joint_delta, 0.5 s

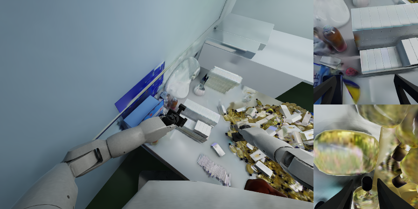R joints -28 -48 69 37 -60 -42 8, 413 -642 17, -6 -21 -98, 6 -98 20, 36. L joints 30 27 -71 -96 56 34 -28, 514 -104 272, 54 -45 -71, -64 -77 0, 90. Torso joints -30. Base. Camera 161 61 999, 53 -1 -85, 0 -100 1

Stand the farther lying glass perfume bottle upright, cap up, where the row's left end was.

R496505503486498505505492 L500500500500500500500501
